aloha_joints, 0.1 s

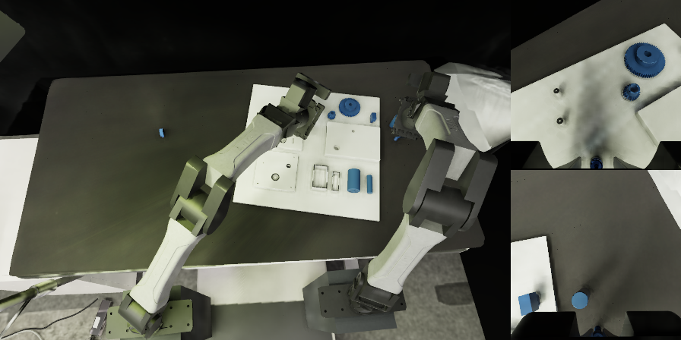R joints -24 115 81 -26 0 0, 412 -436 29, 45 -20 -87, -41 -91 0, 10. L joints -42 147 127 -26 0 0, 469 -170 24, 51 -47 -72, -67 -74 0, 36. Camera -20 -8 877, 40 -2 -92, -9 -100 -1
[-0.729, 2.566, 2.219, -0.458, 0.006, 0.005, 0.49, -0.421, 2.013, 1.415, -0.455, 0.001, 0.002, 0.13]

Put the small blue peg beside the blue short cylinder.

[-0.730, 2.558, 2.207, -0.450, -0.001, -0.002, 0.49, -0.421, 2.014, 1.415, -0.455, 0.001, 0.002, 0.00]
